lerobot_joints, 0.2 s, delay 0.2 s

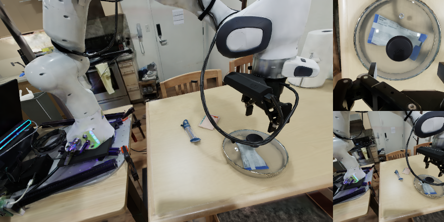R joints -10 34 -14 -100 11 132 -33, 613 -262 144, 0 0 -100, -8 100 0, 90. Camera 304 -589 479, 5 84 -53, 97 -17 -17
{"j1.pos": -10.4, "j2.pos": 33.5, "j3.pos": -14.3, "j4.pos": -99.8, "j5.pos": 10.7, "j6.pos": 132.4, "j7.pos": -33.1, "grip.pos": 100}

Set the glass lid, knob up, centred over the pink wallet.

{"j1.pos": -11.3, "j2.pos": 36.9, "j3.pos": -13.7, "j4.pos": -100.5, "j5.pos": 11.8, "j6.pos": 136.6, "j7.pos": -34.4, "grip.pos": 100}
